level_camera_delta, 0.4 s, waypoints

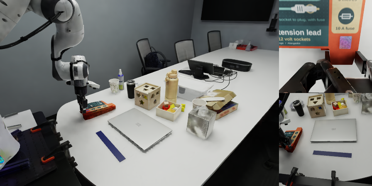R -372 555 893, -3 99 -16, 59 -12 -80, 48. Camera 629, -1 44 90, 100 2 0

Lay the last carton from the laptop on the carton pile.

R505516520504499498490
